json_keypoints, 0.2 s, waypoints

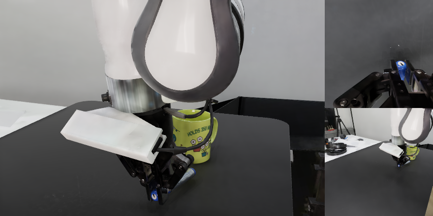R 432 -114 29, -4 -19 -98, 98 -22 0, 17. Camera 264 328 316, 32 -90 -29, -94 -34 0
{"arm": {"points": [436.9, -91.2, 146.6, 413.6, -110.1, 28.9, 449.9, -118.2, 28.9]}}

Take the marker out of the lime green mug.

{"arm": {"points": [446.3, -92.8, 136.4, 430.9, -115.4, 19.2, 450.9, -119.8, 19.2]}}
